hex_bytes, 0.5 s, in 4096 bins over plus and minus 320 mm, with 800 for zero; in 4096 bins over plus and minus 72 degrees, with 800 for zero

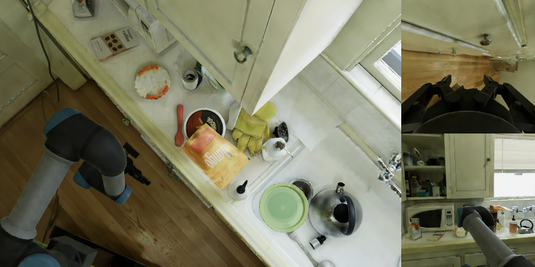R -245 1833 137, 56 74 -38, 54 -67 -51, 85. Camera 1535, 0 98 18, 100 0 0

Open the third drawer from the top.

8018047F58007FE803003
